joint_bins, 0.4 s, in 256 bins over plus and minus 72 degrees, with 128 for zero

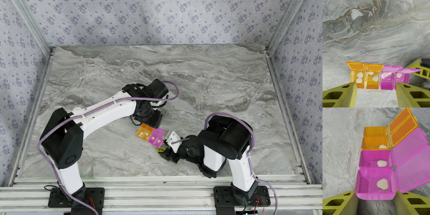R joints 51 115 13 77 -8 -3, 206 -14 11, 45 79 -42, 87 -50 0, 38. L joints -48 104 81 -55 -3 -21, 270 33 106, 18 -11 -98, -43 -90 2, 39. Camera -164 -15 963, 50 0 -87, -1 -100 -1

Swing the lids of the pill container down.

128 128 128 128 128 128 0 128 136 124 138 129 128 109
